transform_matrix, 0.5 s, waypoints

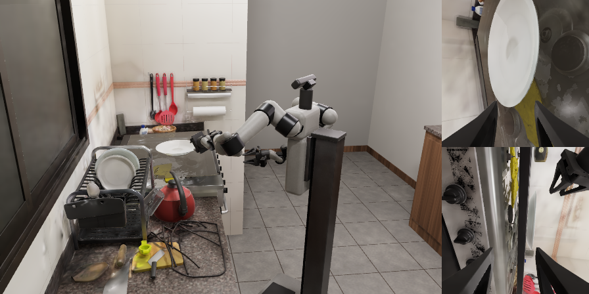R 370 -20 74, 76 63 -15, 10 11 99, 40. L 578 159 155, 85 -28 -45, -49 -11 -86, 35. Base. Camera -736 1656 870, 57 -75 -34, -80 -60 0
right matrix: -0.643 0.101 0.759 0.370 0.766 0.106 0.634 -0.020 -0.016 0.989 -0.146 0.074; gripper: 0.040
left matrix: -0.189 -0.492 0.850 0.578 -0.954 -0.111 -0.277 0.159 0.231 -0.863 -0.449 0.155; gripper: 0.035
base: 0.000 0.000 0.000

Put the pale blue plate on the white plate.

right matrix: -0.643 0.103 0.759 0.370 0.766 0.106 0.634 -0.020 -0.015 0.989 -0.147 0.074
left matrix: 0.096 -0.386 0.917 0.535 -0.752 -0.632 -0.187 0.253 0.653 -0.672 -0.351 0.225; gripper: 0.036
base: 0.000 0.000 0.001
